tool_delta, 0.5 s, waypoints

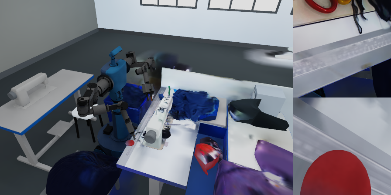R -106 1179 1144, 35 87 -34, 17 -41 -90, 68. L 31 1047 1498, 17 77 -62, -56 -44 -70, 55. Camera 1241, 0 56 83, 100 0 0

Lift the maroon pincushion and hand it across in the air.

R470510504532516518499 L497524481475471471501
